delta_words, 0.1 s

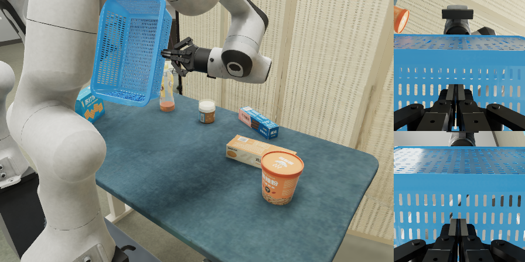R -98 265 984, -92 -6 38, -21 90 -37, 1. L -313 279 1121, 84 -5 -54, 20 -90 39, 1. Camera 626, 0 49 87, 100 1 0

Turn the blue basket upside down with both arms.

R left 27 down 5 away 29 tipaway 12 ccw 8 tipright 3 close 1 L right 4 up 10 near 7 tipaway 9 cw 12 tipright 9 close 1
